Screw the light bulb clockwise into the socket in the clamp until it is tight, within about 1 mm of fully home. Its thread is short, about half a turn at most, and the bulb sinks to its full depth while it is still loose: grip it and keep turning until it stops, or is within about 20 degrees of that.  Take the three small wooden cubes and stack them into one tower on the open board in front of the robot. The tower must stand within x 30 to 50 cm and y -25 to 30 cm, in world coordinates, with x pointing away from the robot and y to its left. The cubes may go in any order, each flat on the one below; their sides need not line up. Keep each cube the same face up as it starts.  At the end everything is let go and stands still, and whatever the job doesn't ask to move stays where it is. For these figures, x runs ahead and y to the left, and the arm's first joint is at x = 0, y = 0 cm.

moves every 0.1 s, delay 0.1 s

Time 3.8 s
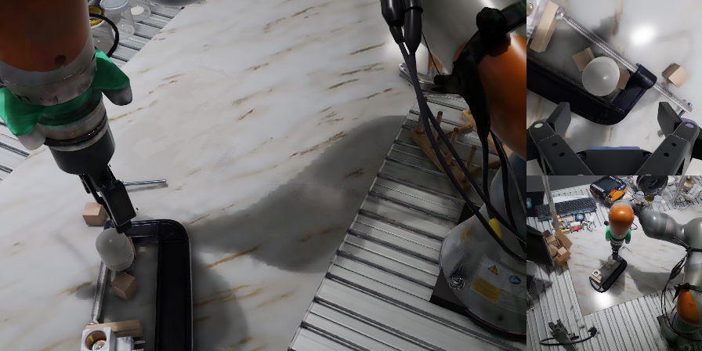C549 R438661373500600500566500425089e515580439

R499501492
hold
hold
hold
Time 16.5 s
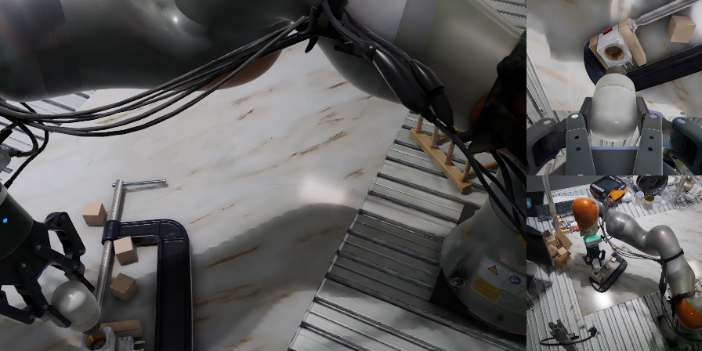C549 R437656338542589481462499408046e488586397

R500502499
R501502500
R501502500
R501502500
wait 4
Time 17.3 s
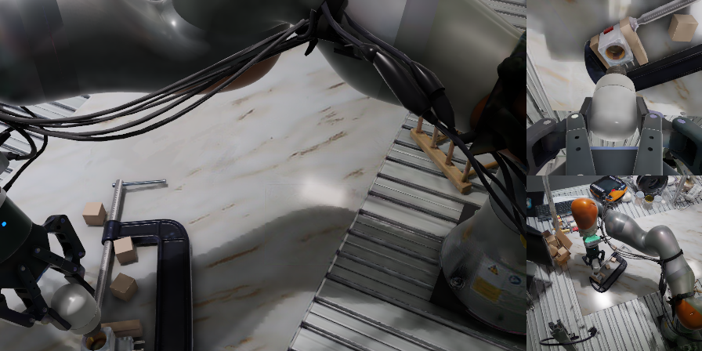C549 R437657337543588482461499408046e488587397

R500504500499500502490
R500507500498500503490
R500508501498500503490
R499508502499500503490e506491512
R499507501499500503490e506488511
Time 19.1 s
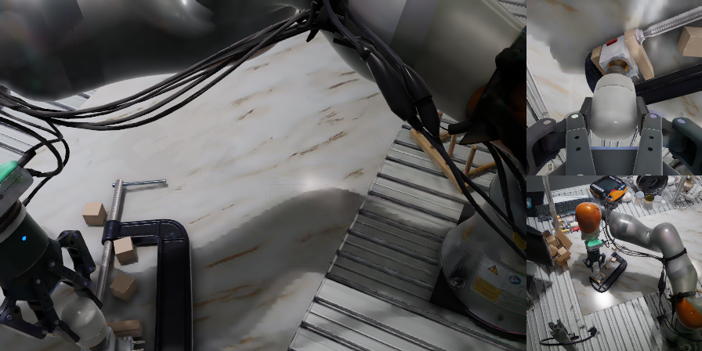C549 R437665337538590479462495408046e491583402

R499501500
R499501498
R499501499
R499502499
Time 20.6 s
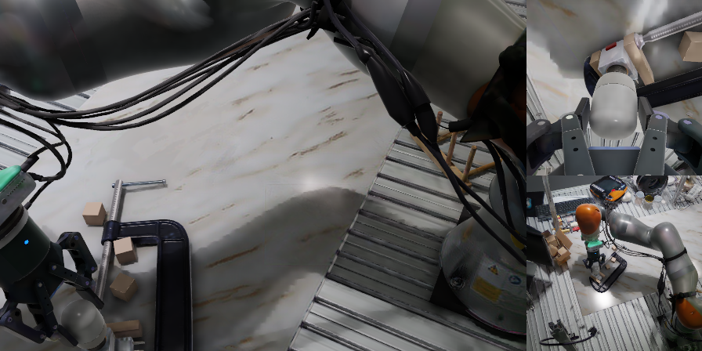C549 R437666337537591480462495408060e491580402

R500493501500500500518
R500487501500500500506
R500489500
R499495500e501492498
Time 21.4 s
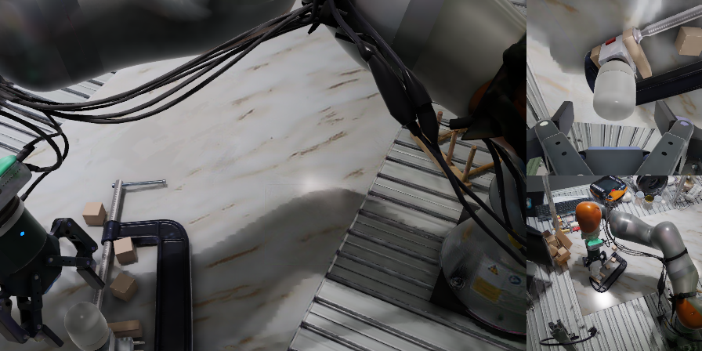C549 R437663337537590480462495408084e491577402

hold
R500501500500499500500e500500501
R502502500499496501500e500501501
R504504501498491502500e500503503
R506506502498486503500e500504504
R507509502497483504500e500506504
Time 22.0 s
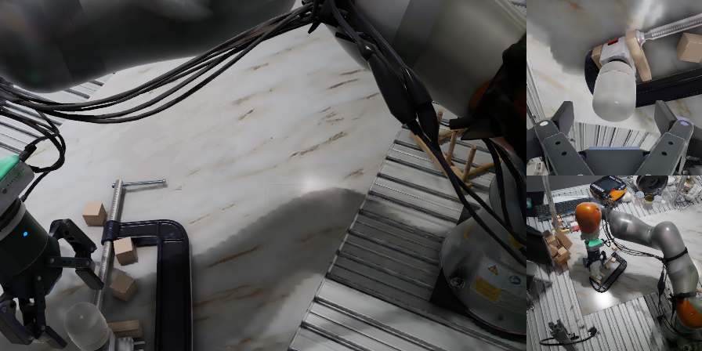C549 R437664338536591482474492404084e492578402

R509510501496480504500e500507505
R509510502496477505500e500508506
R508510501496474505500e500509506
R508510500495471506500e500510506
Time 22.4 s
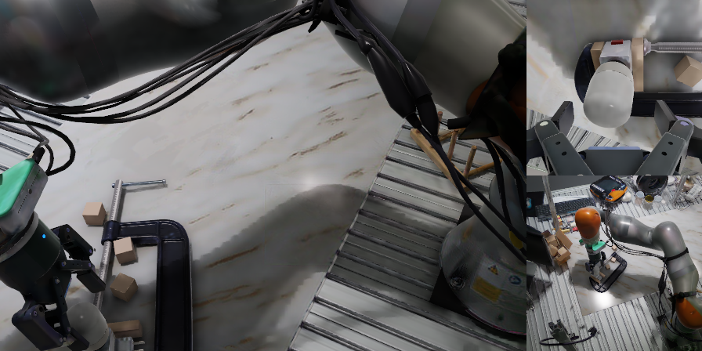C549 R440667339534594489509485402084e492580404

R507509500495470506500e501511507
R506508500495469506500e501511507
R504507500495468506500e501511507
R503506499495468507500e502511508
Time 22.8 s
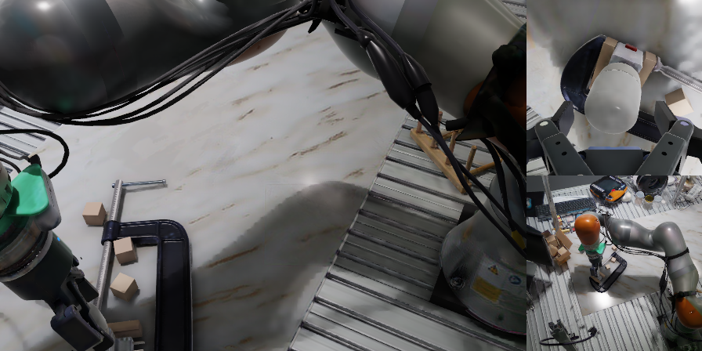C549 R441670340527596498555482418084e492584406

R501504498496468507500e502511508
R500502498497468507500e502511507
R499501497497469507500e502511507
R498499497497471506500e502510507
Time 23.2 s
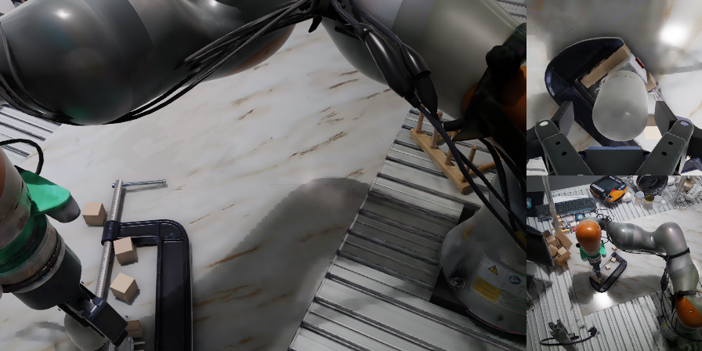C549 R440671339517598503585487449084e493587409

R496498497498474506500e502510507
R495497497499476506500e502509506
R497497496499478505500e502508506
R497497497499482505500e502507505
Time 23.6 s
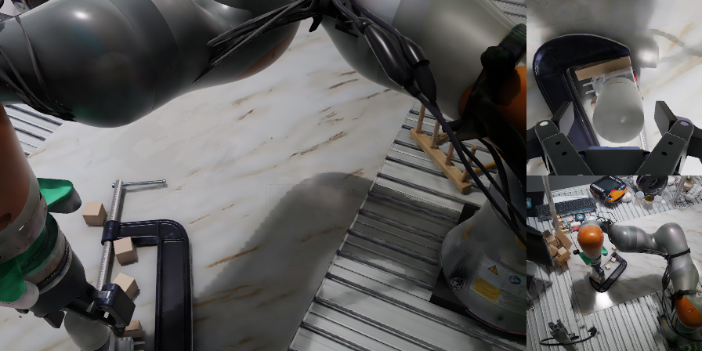C549 R437670339506600506599494486084e493590411

R497497498499486504500e502506505
R498498499500490503500e501505503
R499499499500494502500e500504501
Re500502501
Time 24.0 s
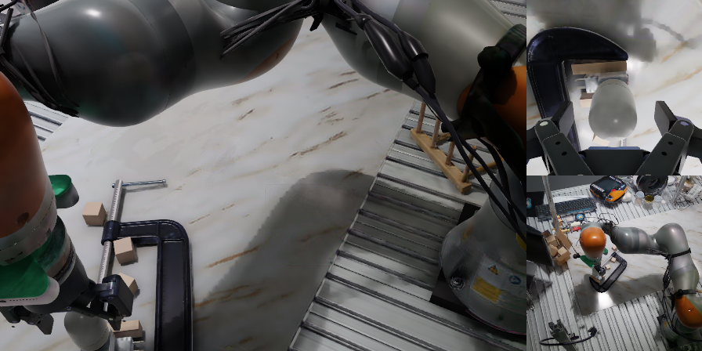C549 R436668338499600506600500506084e494592412

hold
hold
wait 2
R500501501500500499460
R500501500500500500460
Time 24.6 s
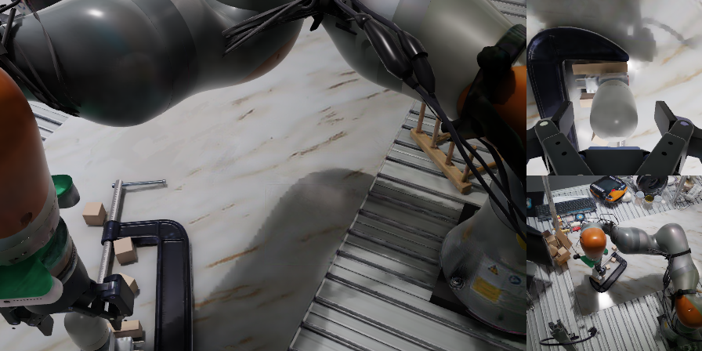C549 R436668338499600506600500507083e494592413

R500501500500500500460
R501500500500500500460
R500500501500500500460
R500500501500500500460
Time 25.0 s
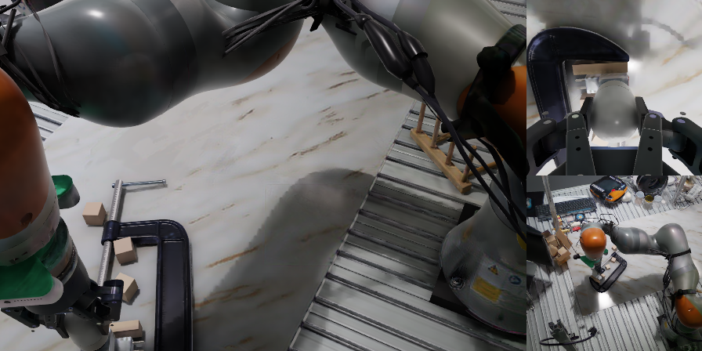C549 R436669338500600506600500507046e494592413

R500500500500500500460
R500500500500500500460
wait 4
R500500501498500500490
R500500502495500499490
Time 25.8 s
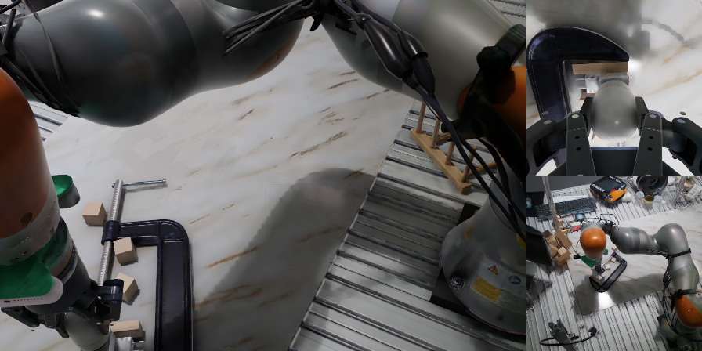C549 R436669338499600505600500507046e494593414

R500500502494500499490
R500500502496501500490
R500501501e502497504
Re501495500
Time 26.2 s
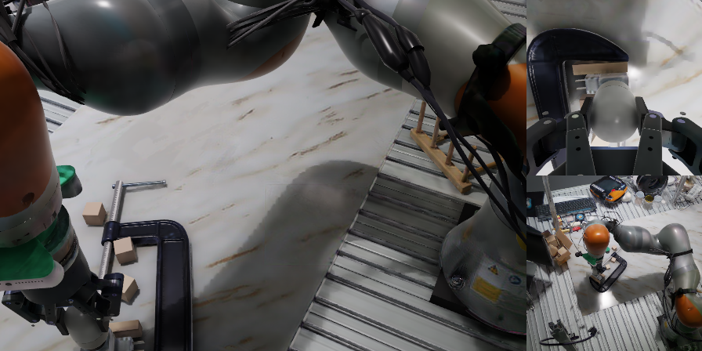C549 R436668338500600499600500506046e496594416

hold
hold
hold
R500501500501508500490
R500502500501517500490
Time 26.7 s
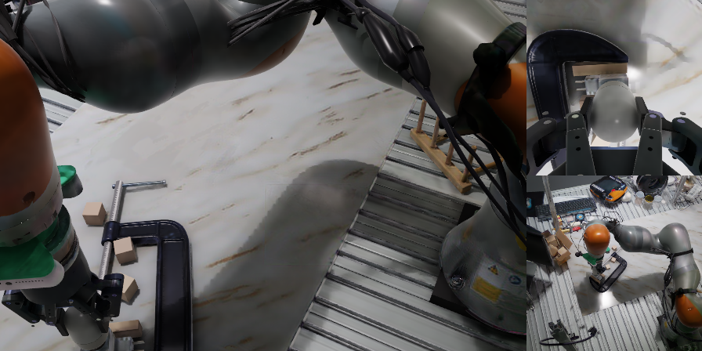C549 R436669338500600499600500501046e496593417

R501502500500518500490
R501502501500517499490
R500502501500513499490
R500502501500509500490
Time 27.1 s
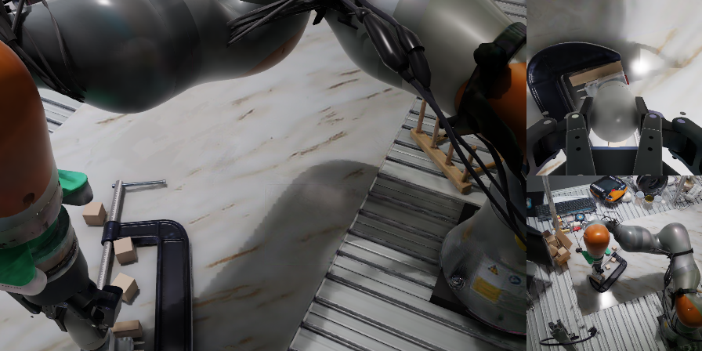C549 R436669338500600499598500478046e496593417

R501502501500505500490
R501502501e501495500
R501502501e500495500
R501502502
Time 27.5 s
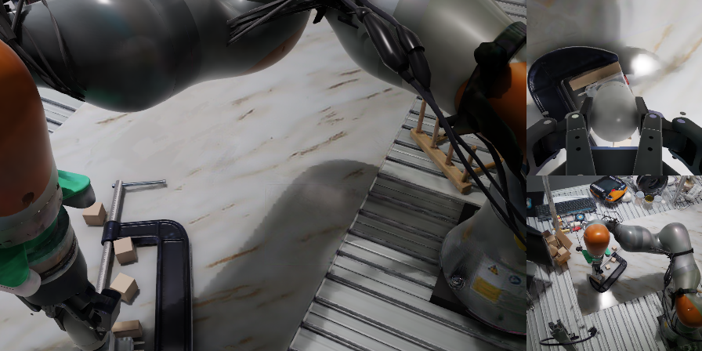C549 R436669338500600499596500472046e496592417

R501502502
R501502502
R501502502
R501502502
R501502502
R501502502
R501502502
R501502502
R501502502
R501502502501507499490
R501501502501514499490
R501499502501509500490
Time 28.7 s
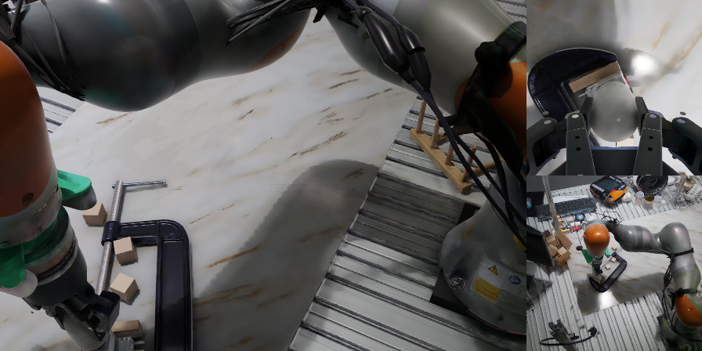C549 R436669338500600499592500462046e496591417

R501497502
R501497501
R501498501
R501498501
R501498501
R501498501
R501498501
R500498501
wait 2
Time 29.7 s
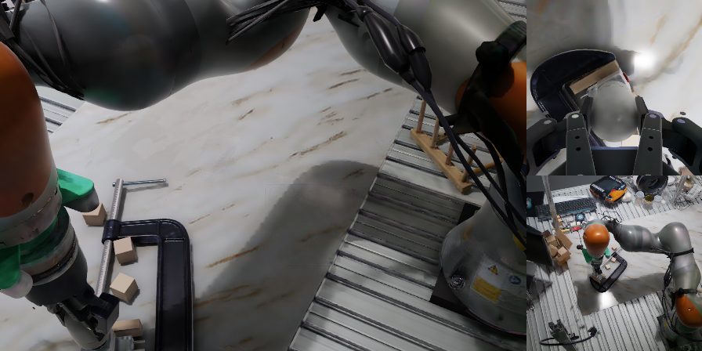C549 R436668338500600500592500460046e496591416

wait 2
R500501500
hold
R500503500
R500504499
R500503499
R500503500500505500490
R500502500500510500490
R500502499500506500490
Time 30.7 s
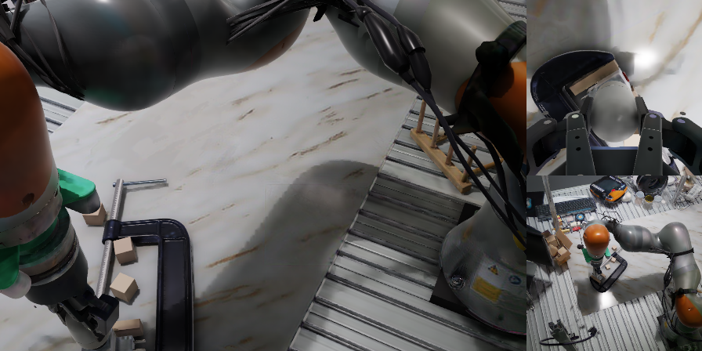C549 R436669338500600500588500453046e496591417

R500502499
R500502499
R500502499
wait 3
R500501500500505500490
R500501500500511500490
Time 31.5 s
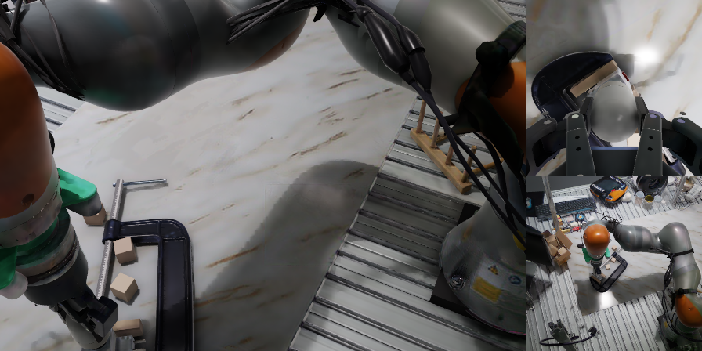C549 R436669338500600500587500451046e496591417

R500501500500507500490
hold
hold
hold
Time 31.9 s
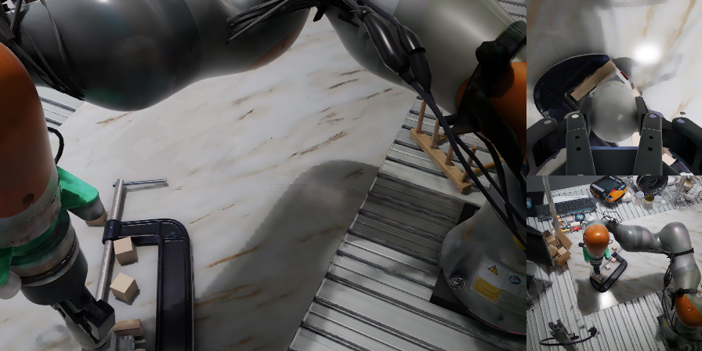C549 R436669338500600500583500444046e496591417

R500501500500505500490
R500501500500510500490
R500501500500506500490
hold
hold
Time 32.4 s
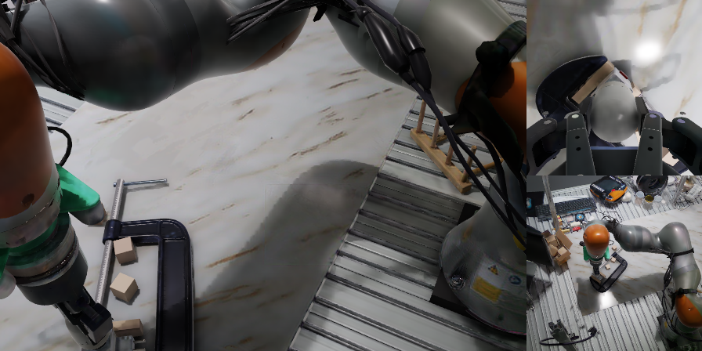C549 R436669338500600500578500437046e496591417

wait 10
R501501500500506500490
R501501500500511500490
R500501500500506499490
hold
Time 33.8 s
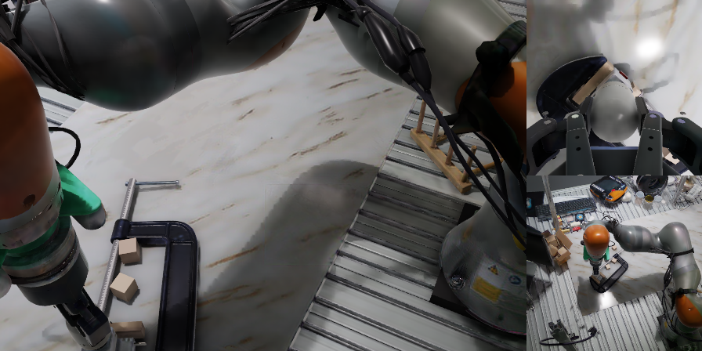C549 R436669338500600500572500431046e496591416

hold
hold
hold
R501500500500500500534
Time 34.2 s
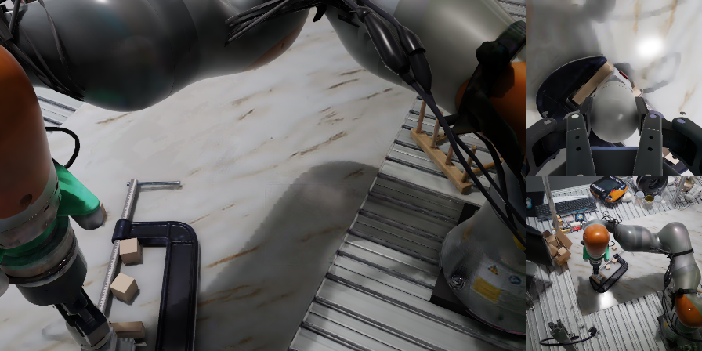C549 R436669338500600500572500430046e496591416

R501500500500500500534
R500499500500500500534
R500498500500500500527
R500493500500500500514
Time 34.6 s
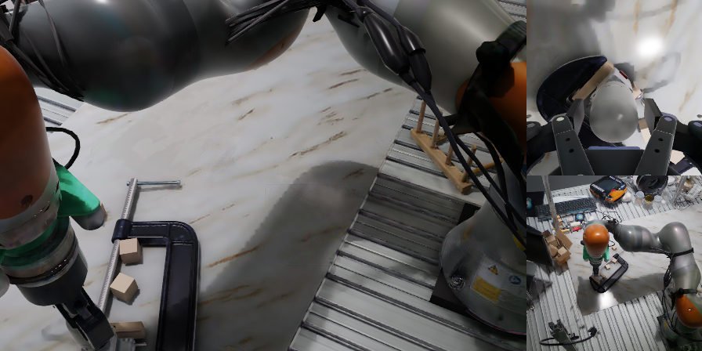C549 R436669338500600500572500430078e496590416

R500488500
R499490500
R499495499
R500498500
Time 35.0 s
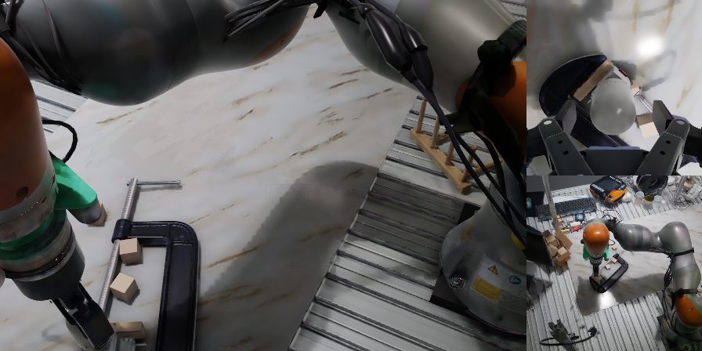C549 R436666338500600500571500430080e496589416

hold
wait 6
R510500510e508500513
R528500529e522500535
R533500536e528500541
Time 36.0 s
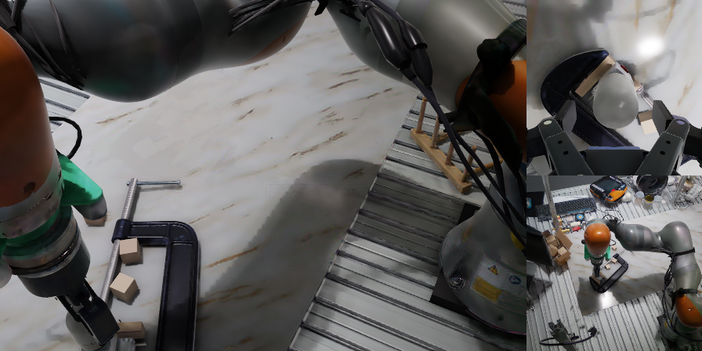C549 R441666342500600500572500431080e498589420

R518500524e518500526
R505500509
hold
hold
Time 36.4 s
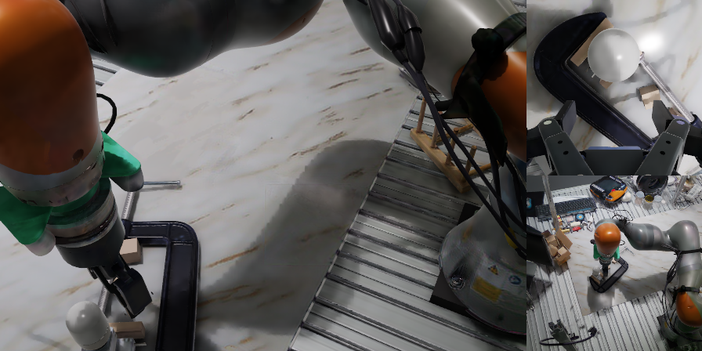C549 R446666348500600500572500430080e504589428

hold
R490503511499508500500e503502504
R466511543499526500500e509507512
R443523585499545500500e515512520
R440532617499555499500e520515525
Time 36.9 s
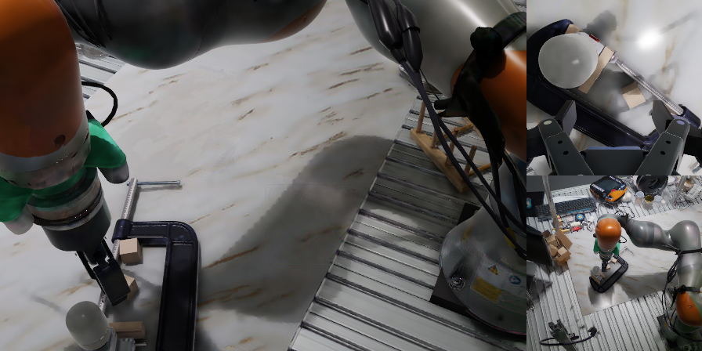C549 R437668358499600499552500415080e505590430

R456533622500551499500e520515524
R477525590501535499500e515511517
R493513540500514499500e506506507
R498505509
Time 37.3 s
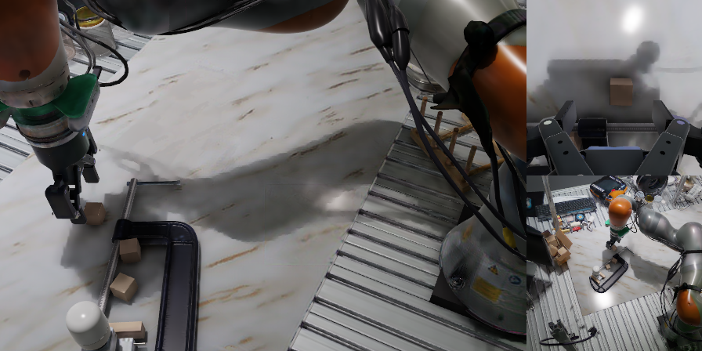C549 R421677397500600500495500400080e512594438

R499503500
R500502500
R500502500
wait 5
R500503500501500500468
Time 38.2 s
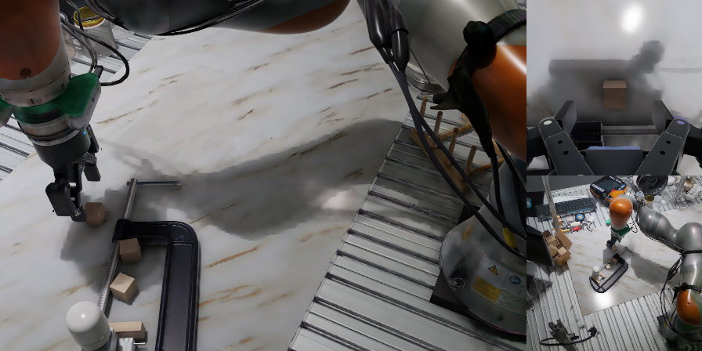C549 R421678398500600499494499400080e512595438

R500505500501499500468
R501506498500499500469
R501506498500499500485
R501510499
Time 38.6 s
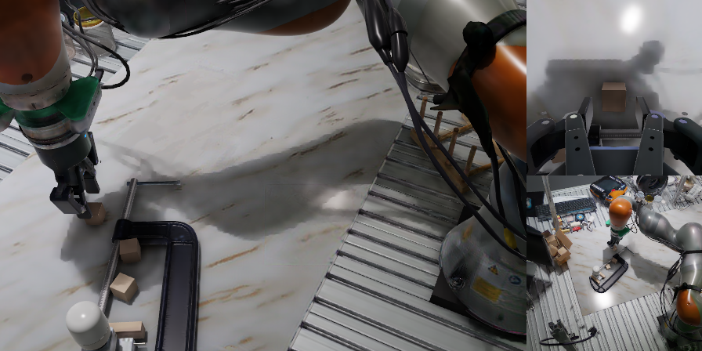C549 R421680398500600500495500400048e512596438

R501512500
R501513499
R501508499
R501506499
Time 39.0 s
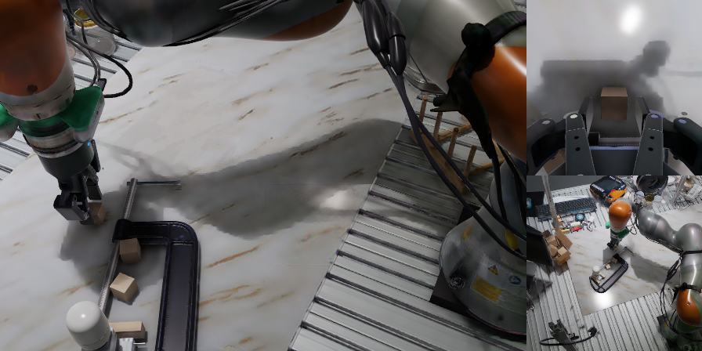C549 R421685398500600500495500400048e512598438

R500505500
R501504500499500500460
R501502499499500500460
R501500500500500500460
